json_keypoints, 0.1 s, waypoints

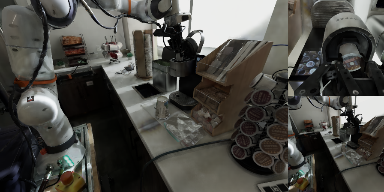R 709 62 325, 30 1 -95, -5 100 0, 36. Camera 198 -549 485, 34 81 -48, 90 -43 -8
{"arm": {"points": [672.5, 60.2, 439.0, 710.4, 33.5, 324.8, 707.6, 89.9, 324.6]}}

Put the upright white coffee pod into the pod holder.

{"arm": {"points": [670.4, 59.5, 427.3, 709.0, 51.6, 313.5, 708.0, 71.9, 313.5]}}
